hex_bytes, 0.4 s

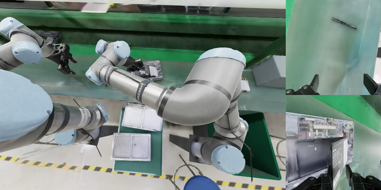R -25 631 408, 64 76 8, 76 -64 9, 32. L -477 577 386, 18 98 2, 11 0 -99, 88. Camera 742, -2 95 31, 100 3 0

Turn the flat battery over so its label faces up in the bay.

7FC6258C4800800800A26800800800800800800000
